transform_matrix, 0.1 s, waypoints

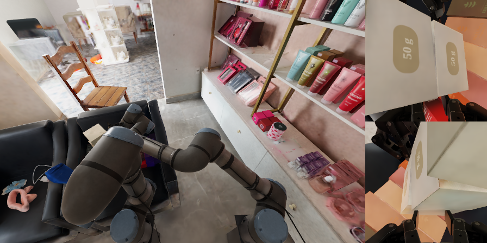R 473 526 155, -25 60 -76, 59 72 37, 47. L 378 592 149, 70 36 -61, -41 -50 -76, 31. Camera -103 35 945, 70 3 -72, 0 -100 -3
right matrix: -0.769 0.587 -0.253 0.473 0.351 0.718 0.601 0.526 0.535 0.373 -0.758 0.155; gripper: 0.047
left matrix: 0.583 -0.406 0.704 0.378 -0.786 -0.503 0.360 0.592 0.208 -0.763 -0.612 0.149; gripper: 0.031

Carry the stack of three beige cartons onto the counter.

right matrix: -0.765 0.588 -0.262 0.467 0.345 0.717 0.605 0.520 0.544 0.373 -0.752 0.164; gripper: 0.046
left matrix: 0.567 -0.410 0.714 0.382 -0.796 -0.498 0.345 0.581 0.214 -0.764 -0.609 0.155
